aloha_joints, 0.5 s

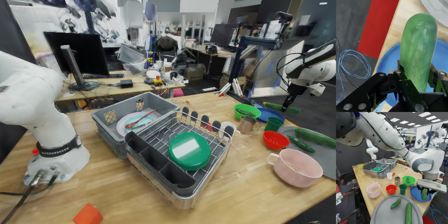R joints -16 56 -15 -74 17 130 -59, 666 -334 86, 1 0 -100, -39 92 -1, 35. Camera 193 573 520, 80 -25 -55, -28 -96 2
[-0.273, 0.984, -0.267, -1.298, 0.291, 2.267, -1.022, 0.40]

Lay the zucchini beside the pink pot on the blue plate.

[-0.299, 1.118, -0.248, -1.161, 0.304, 2.268, -1.007, 0.40]
